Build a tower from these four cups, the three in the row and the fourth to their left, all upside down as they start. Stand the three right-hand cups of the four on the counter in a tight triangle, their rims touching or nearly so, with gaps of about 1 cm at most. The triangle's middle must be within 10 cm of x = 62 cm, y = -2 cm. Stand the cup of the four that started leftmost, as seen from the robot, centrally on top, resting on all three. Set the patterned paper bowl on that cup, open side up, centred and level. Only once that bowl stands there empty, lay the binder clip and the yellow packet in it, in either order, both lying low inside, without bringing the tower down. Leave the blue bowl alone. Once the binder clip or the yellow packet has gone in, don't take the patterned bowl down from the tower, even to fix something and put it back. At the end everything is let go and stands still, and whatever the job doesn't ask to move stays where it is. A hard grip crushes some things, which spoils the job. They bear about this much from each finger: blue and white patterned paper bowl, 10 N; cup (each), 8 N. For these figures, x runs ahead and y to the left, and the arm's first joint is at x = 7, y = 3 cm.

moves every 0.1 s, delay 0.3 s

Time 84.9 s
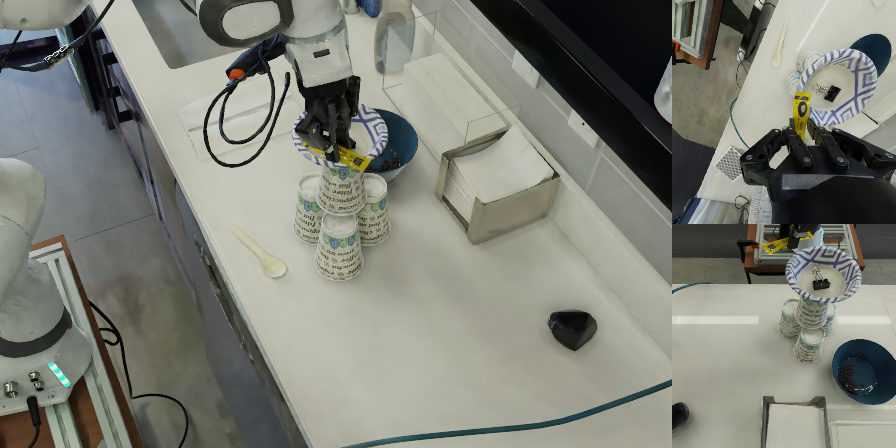C550 R502714469517598491553499585024e374644443

R501507527498505502490
R501509520498505502490
R501510516497505502490
R501509514497504501490
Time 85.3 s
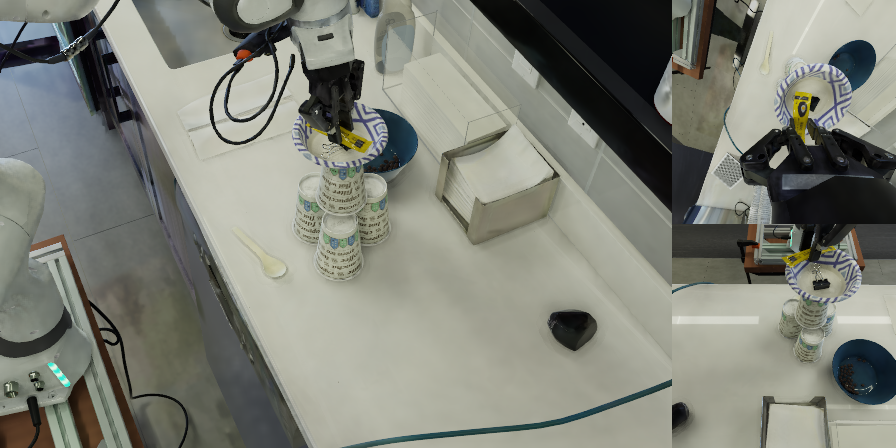C550 R502717481515599493556498583024e379644444

R501507510497504500490
R501506506498503500490
R501506502498503500490
R501507500498502499490
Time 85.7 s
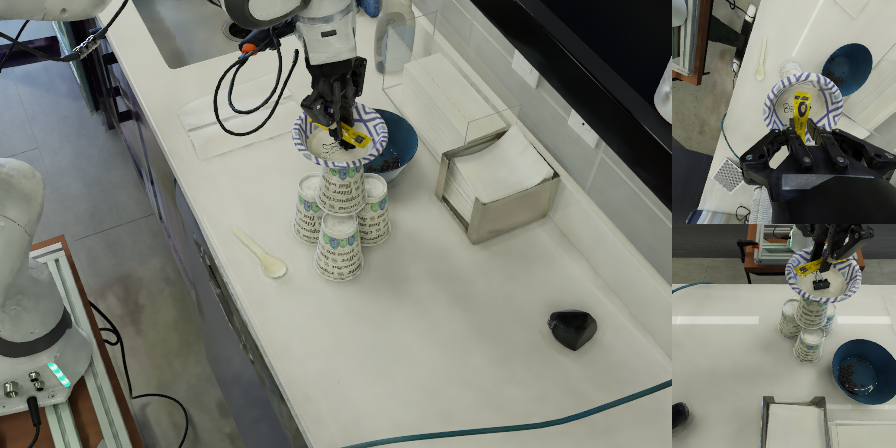C550 R503720485513599492558499582024e382645444

R501508500498502499490
R500509499498502499490
R499509499497502499490
R498508498497502499490
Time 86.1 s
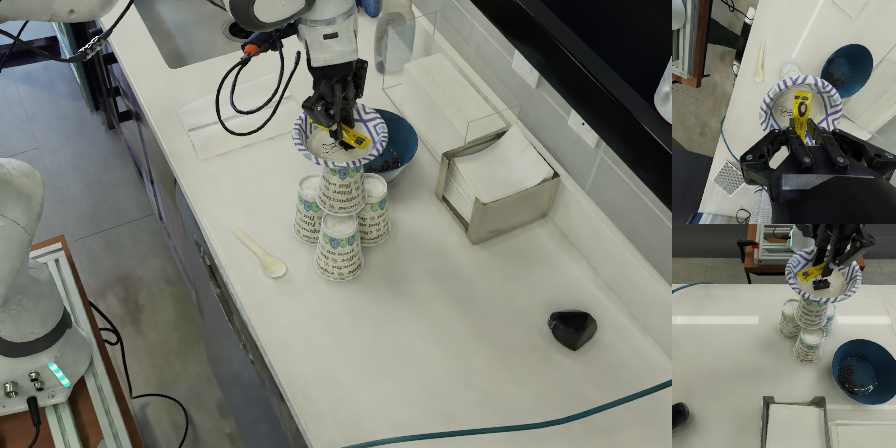C550 R503722486513599492558499581024e384645444

R498506498497502498490
R497504498497502498490
R497502498497502498490
R496502498497502499514
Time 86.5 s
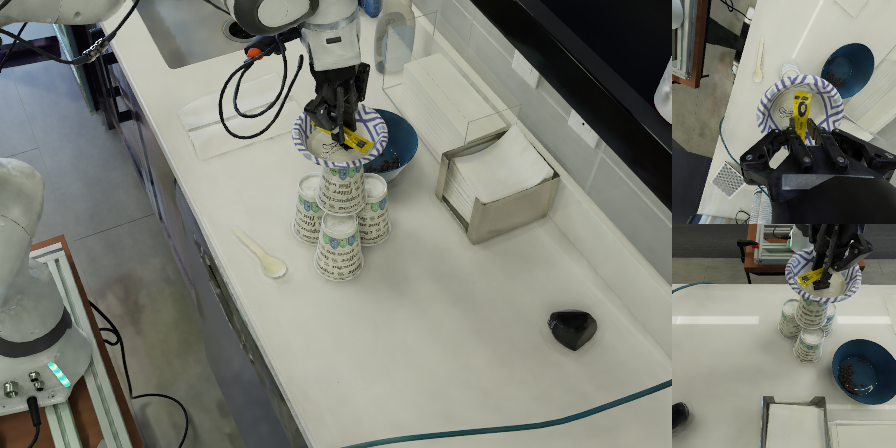C550 R504724487512599492559499581024e385645444

R497502498497502499512
R497502498498501499512
R497501498499501499505
R498500498
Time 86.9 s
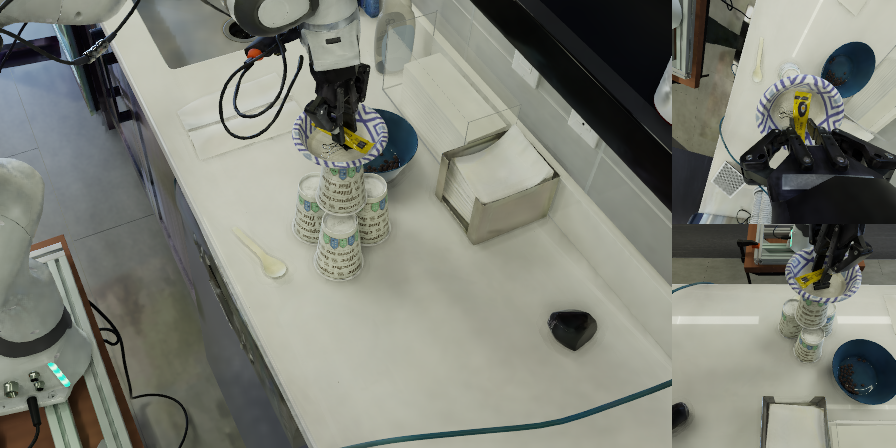C550 R504725486513599491559500581030e385645444

R498499498
R498498498
R499498498
R499498498
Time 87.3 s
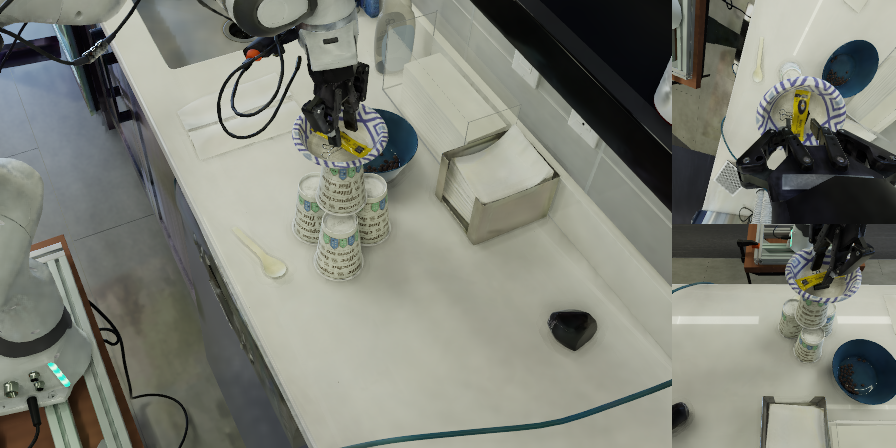C550 R503725487513599490560500580035e385645444

R499499498
hold
hold
hold
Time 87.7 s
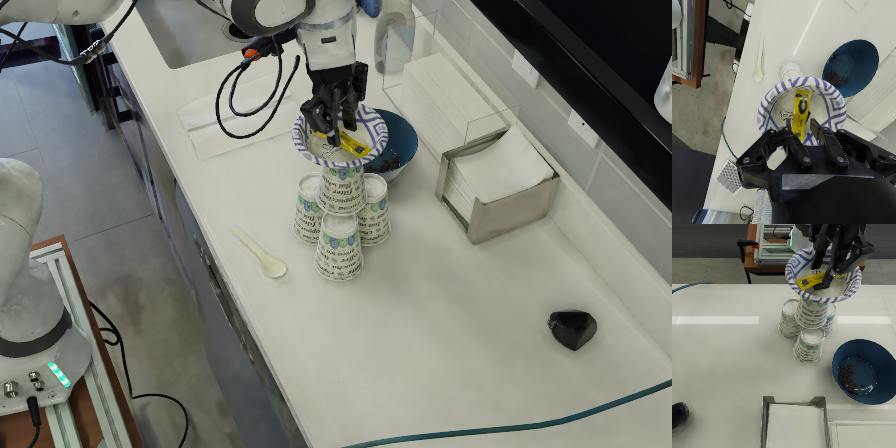C550 R503725486514598490560500580035e384645444

hold
hold
hold
hold
